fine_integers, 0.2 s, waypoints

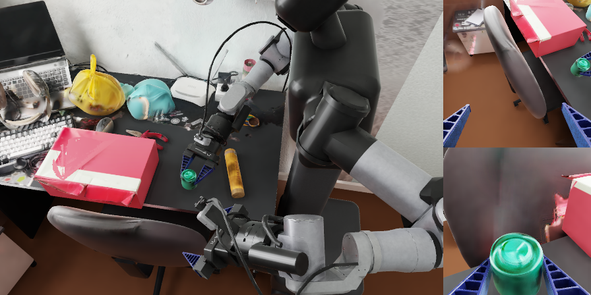R 356 131 84, 34 91 -26, 94 -35 0, 54. L 245 425 337, 76 -29 -58, -36 -93 0, 103. Camera 138 743 1092, 10 -60 -79, -99 -17 0
35562,13115,8393,-16866,-11731,-12972,5376,24460,42493,33733,26104,-4858,13357,10340

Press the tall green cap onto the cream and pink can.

35474,12979,8379,-16880,-11743,-12978,1331,24460,42493,33733,26104,-4858,13357,10340
